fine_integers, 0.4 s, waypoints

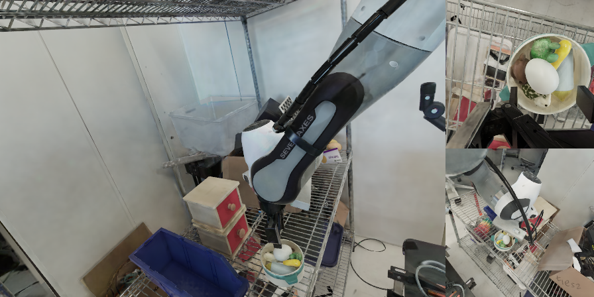R 625 -60 118, -1 0 -100, -31 95 0, 67. Camera 349 346 615, 66 -66 -36, -75 -61 -25
62451,-5978,11792,4959,-30940,-22,6745

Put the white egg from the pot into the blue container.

62708,-5591,5672,4999,-30942,47,6754
